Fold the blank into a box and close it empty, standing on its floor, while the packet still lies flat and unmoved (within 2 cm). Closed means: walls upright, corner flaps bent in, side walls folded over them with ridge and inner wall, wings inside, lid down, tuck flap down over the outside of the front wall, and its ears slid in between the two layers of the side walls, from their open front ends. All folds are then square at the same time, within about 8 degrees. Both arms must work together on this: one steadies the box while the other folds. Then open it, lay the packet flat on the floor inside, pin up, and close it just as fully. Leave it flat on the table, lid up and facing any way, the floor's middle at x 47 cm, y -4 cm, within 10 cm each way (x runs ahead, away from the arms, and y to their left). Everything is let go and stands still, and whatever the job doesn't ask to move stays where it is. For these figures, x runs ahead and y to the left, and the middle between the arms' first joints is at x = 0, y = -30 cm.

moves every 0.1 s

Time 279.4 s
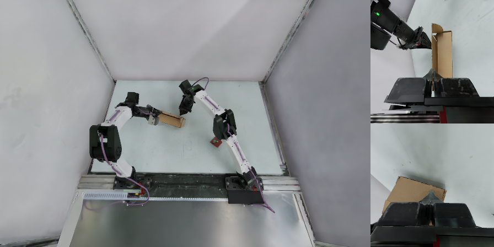C560 R490732410472594519589533469000 L465711395587547516475570433001

hold
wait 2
R509483523512503501500 L499501497501501500500
R518467545524505501500 L498504493502501499500
R545453535538514497500 L495508484500501500500
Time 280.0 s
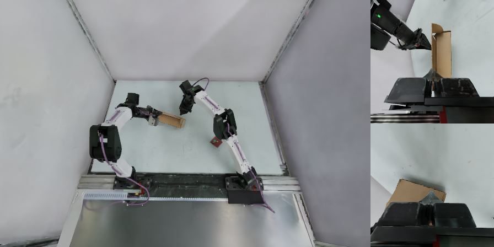C560 R493734413473593525589534468000 L465713393587547516475569433001

R546447526537514497500 L495505487
R565428509549522494500 L493505483499500500500
R552422479561528494500 L491509479495500501500
R559445430564537489500 L489514472490499503500
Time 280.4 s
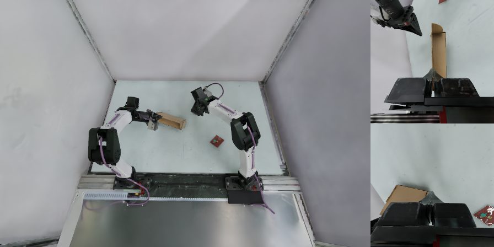C560 R515725403493581558587533464000 L465715388587548514473569432001

R526470395561532486500 L488516473484499505500
R491482391560525487500 L488517474479499507500
R448491417553516490500 L489517480476498509500
R426501430545511489500 L490514489475498510500
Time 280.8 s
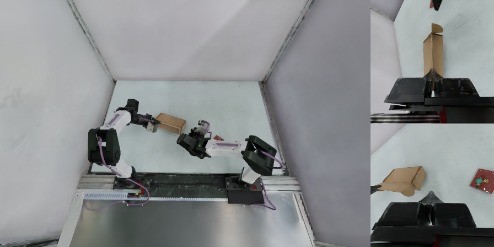C560 R505723365508547588590535473000 L463718381585553506471556423001

R416501469535509492500 L493512500479499509500
R415493505528508498500 L494510505482499508500
R443482535521508503500 L496508503487499506500
R460479545516506503500 L498505501491500504500
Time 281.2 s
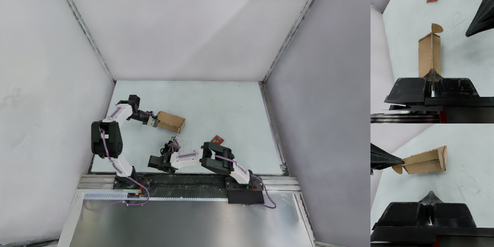C560 R475728361511528595589540478000 L462720384582557501469546417001

R494487545511505498500 L498504498494500503500
R514494545508505495500 L498503498495500502500
R519496533506504494500 L498503499496500502500
R517496519505503494500 L498503499496500502500
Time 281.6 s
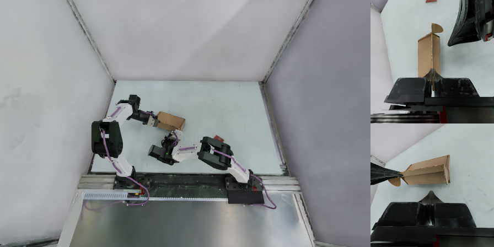C560 R477729373515524596589539476000 L462720383582558500468544416001

R505488507505501498500 L498503499496500502500
R502486501504501499500 L499503500497500502500
R504488499504501498500 L499502500
R505489499504501498500
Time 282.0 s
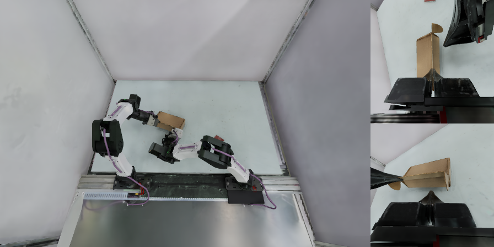C560 R477728375515523596589539476000 L461720383581559498468541415001

R505489499503501498500
R504490499503501499500
R502489500
R501492500
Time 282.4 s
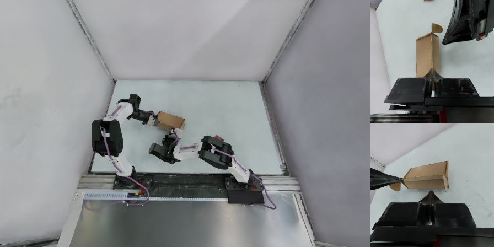C560 R478726375516520597589539477000 L461720383580559498467541415001

R501496500
hold
R500503500
R500503500
R499502500
R499502500
R499502500
R499502500
R499502500
R499502500
R499502500
hold
R499502500
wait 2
R496503482494498502500 L501503503504500499500
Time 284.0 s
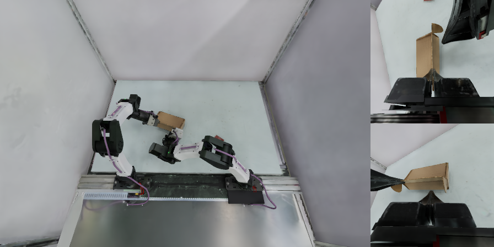C560 R478725374517520597589539477000 L461720383580559498467541415001

R493504464489496505500 L501505507509500497500
R500502448478484510500 L500510504510500497500
R510499440468474516500 L499514497510500496500
R535489458460461521500 L499511493508500496500
